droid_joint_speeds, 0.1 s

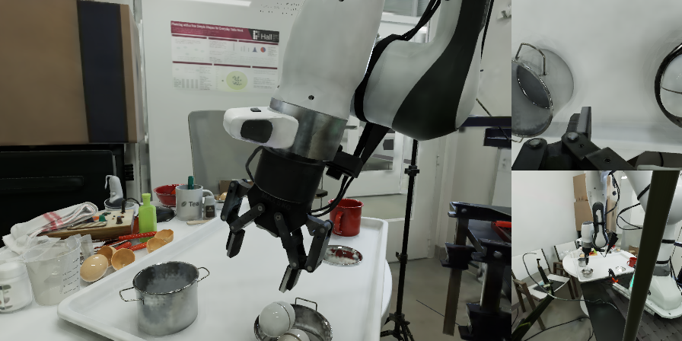R joints 42 35 -27 -139 -49 191 -10, 473 174 114, 28 -1 -96, -95 17 -28, 80. Camera 330 511 309, 39 -90 -17, -92 -40 0

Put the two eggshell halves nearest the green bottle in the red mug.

[-0.35, 0.13, 0.18, 0.27, 0.49, -0.09, 0.32, 0.09]
